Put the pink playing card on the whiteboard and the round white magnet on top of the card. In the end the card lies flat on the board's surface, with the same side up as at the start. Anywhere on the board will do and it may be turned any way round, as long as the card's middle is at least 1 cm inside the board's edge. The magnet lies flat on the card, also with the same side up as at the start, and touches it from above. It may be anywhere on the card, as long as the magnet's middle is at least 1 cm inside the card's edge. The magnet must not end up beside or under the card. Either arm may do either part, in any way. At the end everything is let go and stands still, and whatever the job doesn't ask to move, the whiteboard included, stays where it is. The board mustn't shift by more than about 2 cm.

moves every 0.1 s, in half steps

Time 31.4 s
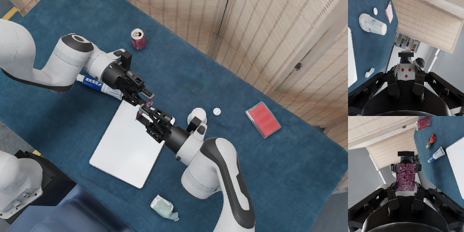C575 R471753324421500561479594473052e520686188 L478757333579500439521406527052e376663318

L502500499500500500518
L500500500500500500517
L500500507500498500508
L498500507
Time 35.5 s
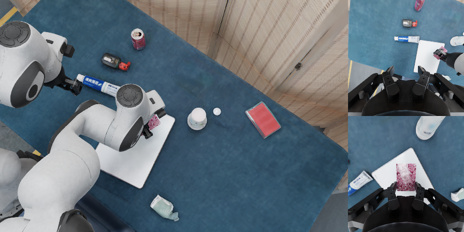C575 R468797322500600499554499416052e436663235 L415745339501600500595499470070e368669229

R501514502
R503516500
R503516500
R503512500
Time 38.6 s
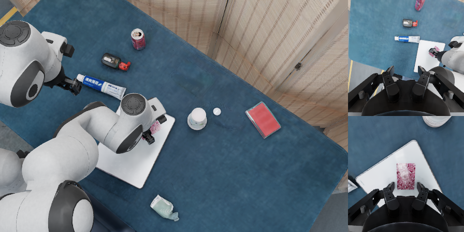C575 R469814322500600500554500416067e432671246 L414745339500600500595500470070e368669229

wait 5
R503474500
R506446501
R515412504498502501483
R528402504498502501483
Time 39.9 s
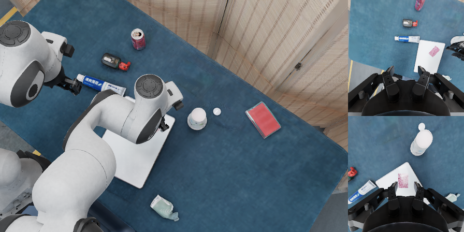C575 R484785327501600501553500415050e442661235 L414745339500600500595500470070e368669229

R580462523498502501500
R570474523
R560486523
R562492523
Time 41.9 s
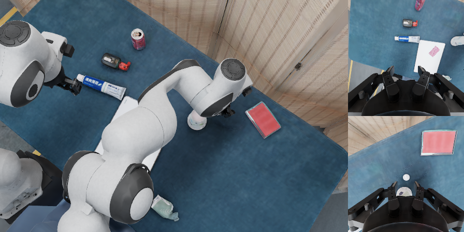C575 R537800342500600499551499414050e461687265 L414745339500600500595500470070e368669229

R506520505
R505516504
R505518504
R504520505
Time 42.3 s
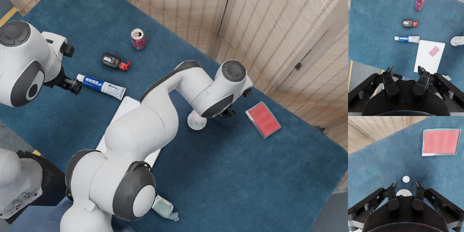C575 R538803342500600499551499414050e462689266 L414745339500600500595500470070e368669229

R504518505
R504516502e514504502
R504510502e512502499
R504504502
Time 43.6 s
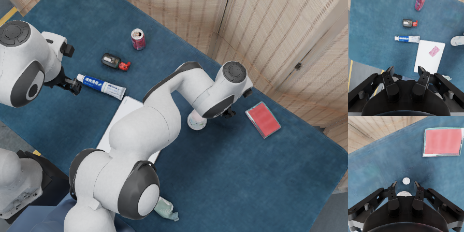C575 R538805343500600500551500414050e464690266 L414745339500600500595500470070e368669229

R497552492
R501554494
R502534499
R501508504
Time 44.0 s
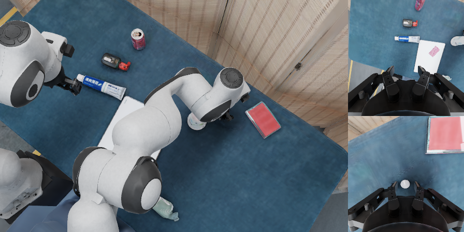C575 R538814341500600499551499414050e465694269 L414745339500600500595500470070e368669229

R500504503
R500506500501500502466
R500504500502500499466
R500500503502500499470
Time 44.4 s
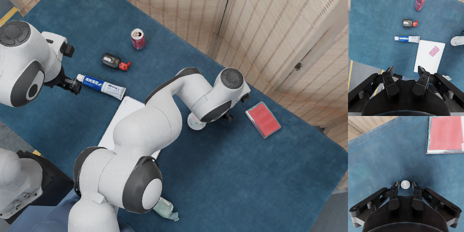C575 R538815342500600499551500414033e465694269 L414745339500600500595500470070e368669229

R498500501502500499478
R499500498500500500487
R499500498500500500489
R499500498500500500489
R499500498500500500489
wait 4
R500486500
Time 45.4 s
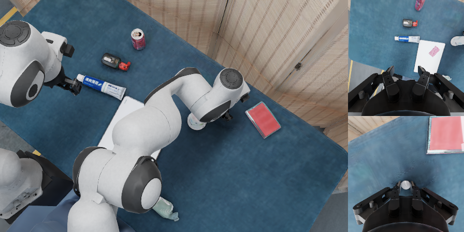C575 R538815342500600500551500414027e464694268 L414745339500600500595500470070e368669229

R500472500
R501446502
R500432500
R502456499
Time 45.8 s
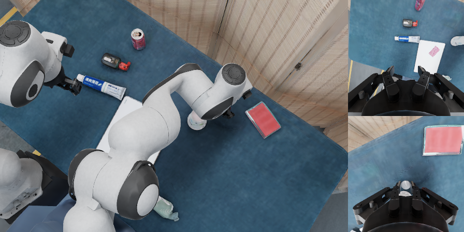C575 R538805342500600500551500414027e463689266 L414745339500600500595500470070e368669229

R502486499e507488492
R503508500e510502500
R505504504
R504496505
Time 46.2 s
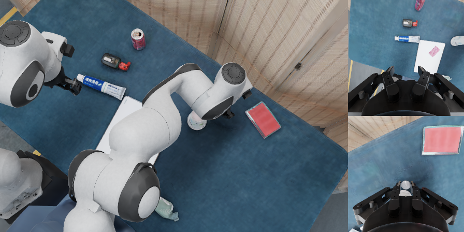C575 R538805341500600500551500414027e464688265 L414745339500600500595500470070e368669229

R502496503
hold
hold
R498472501
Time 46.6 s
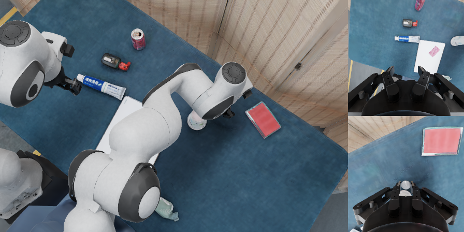C575 R538804342500600500551500414027e464687264 L414745339500600500595500470070e368669229

R494444499
R475412494
R459402486
R433418480
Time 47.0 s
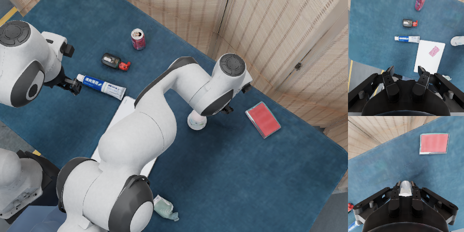C575 R534789341500600500551500414027e461679259 L414745339500600500595500470070e368669229

R420432477
R421460474e474446442
R430476477e483456448
R439486478
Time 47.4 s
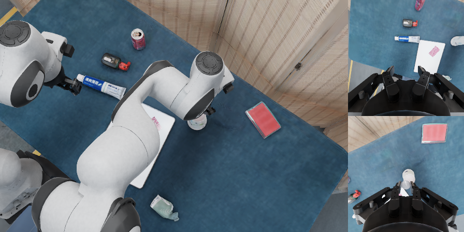C575 R517778337500600499551500414027e455668247 L414745339500600500595500470070e368669229

R463492488
R457498490
R451504484
R427506480
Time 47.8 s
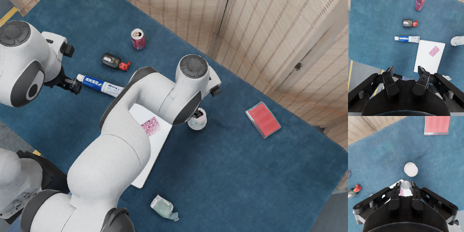C575 R509778334500600499551499414027e453664242 L414745339500600500595500470070e368669229

R453502488
R464510489
R459520486
R430526483
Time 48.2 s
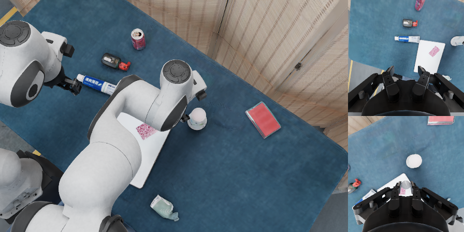C575 R496780331500600499551499414027e451662237 L414745339500600500595500470070e368669229

R453516490
R467520490
R465530486
R438546484
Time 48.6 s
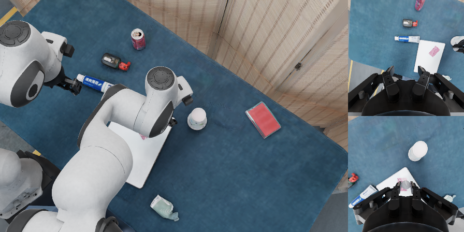C575 R487785329500600499551499414027e449661236 L414745339500600500595500470070e368669229

R442554489
R458556491
R466562491
R476538495e498508514
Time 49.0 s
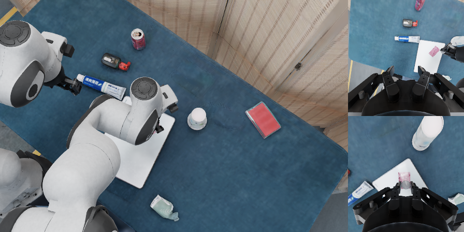C575 R477797326500600499551499414027e445663239 L414745339500600500595500470070e368669229

R486538498e500510517
R496538498
R490548497
R486544501
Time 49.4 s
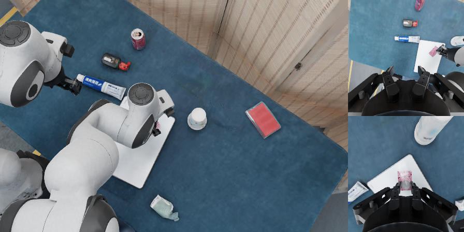C575 R475805326501600499551499414027e444666243 L414745339500600500595500470070e368669229

R491530502
R498516501
R498516501
R498518501
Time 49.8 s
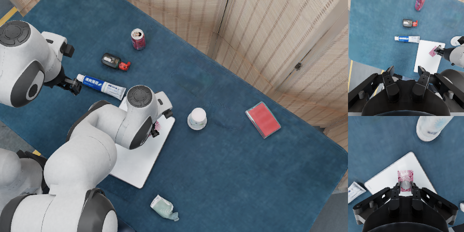C575 R474808326500600499551499414027e443667245 L414745339500600500595500470070e368669229

R500520500
R501518502
R500514503
R500512503
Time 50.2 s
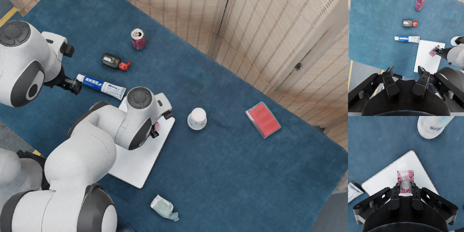C575 R473811326500600499551499414027e443669247 L414745339500600500595500470070e368669229

R501512502
R501508502
R501504502
hold
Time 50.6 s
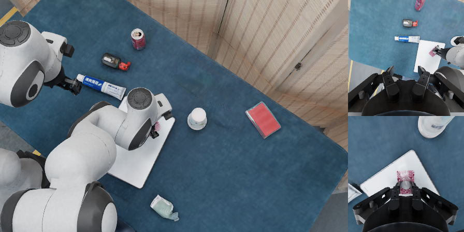C575 R473812326500600499551499414027e443670248 L414745339500600500595500470070e368669229

hold
hold
hold
hold
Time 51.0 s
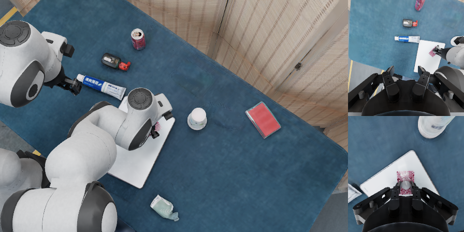C575 R474812326500600500551500414027e443670248 L414745339500600500595500470070e368669229

R500498500500500500523
R500498500500500500523
R500492500500500500522
R500486500500500500514
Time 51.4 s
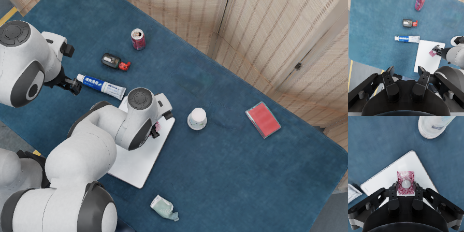C575 R474812326500600500551500414047e443669247 L414745339500600500595500470070e368669229

R500470500500500500505
R500456497
R501426494
R500404493
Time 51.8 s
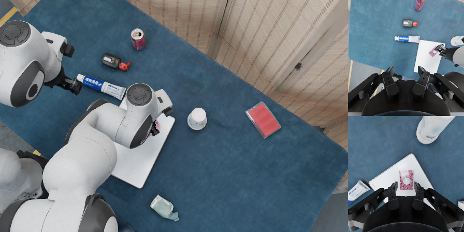C575 R474801327500600501551500414049e445665241 L414745339500600500595500470070e368669229

R500392493
R500394493
R501442494
R499482496
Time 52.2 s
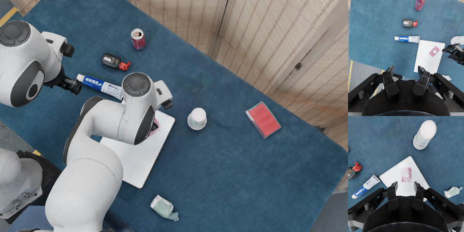C575 R474784326500600500551501414049e450658229 L414745339500600500595500470070e368669229

R502512496
R500508500
hold
hold
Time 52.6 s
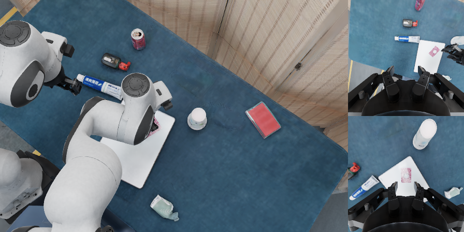C575 R474785326500600500551500414049e450658230 L414745339500600500595500470070e368669229

hold
hold
hold
hold
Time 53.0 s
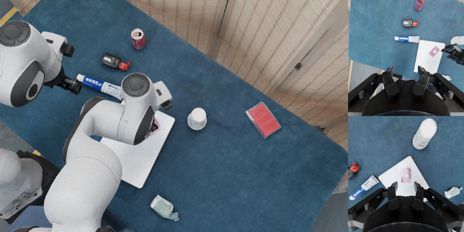C575 R474785326500600500551500414049e450658230 L414745339500600500595500470070e368669229

hold
hold
hold
hold
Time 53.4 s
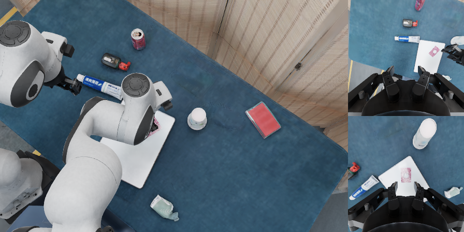C575 R474785326500600500551500414049e450658230 L414745339500600500595500470070e368669229

hold
hold
hold
hold
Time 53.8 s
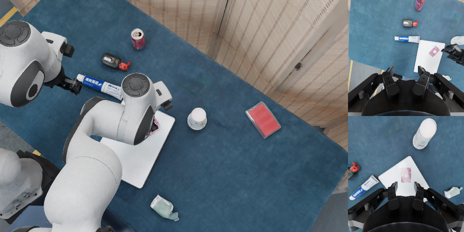C575 R474785326500600500551500414049e450658230 L414745339500600500595500470070e368669229

done
